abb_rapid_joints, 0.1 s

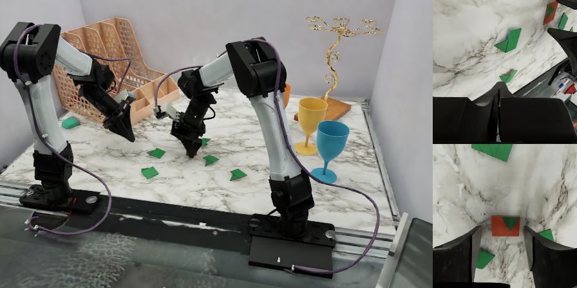R joints 45 120 85 -40 -19 -55, 288 20 23, -8 42 -91, 98 20 1, 57. L joints -1 92 51 -40 40 -10, 245 195 69, 10 -63 -77, 8 -77 64, 0. Camera -641 -243 687, 81 16 -56, 19 -98 0
T_ROB_R: MoveAbsJ [44.6,120.3,85.1,-39.8,-19.5,-55.1], vmax, fine, tool0;
T_ROB_R: g_MoveTo 57.0;
T_ROB_L: MoveAbsJ [-0.6,91.8,50.5,-40.3,39.5,-10.2], vmax, fine, tool0;
T_ROB_L: g_MoveTo 0.0;

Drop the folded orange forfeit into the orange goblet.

T_ROB_R: MoveAbsJ [44.3,122.2,86.1,-39.5,-19.3,-54.8], vmax, fine, tool0;
T_ROB_R: g_MoveTo 51.6;
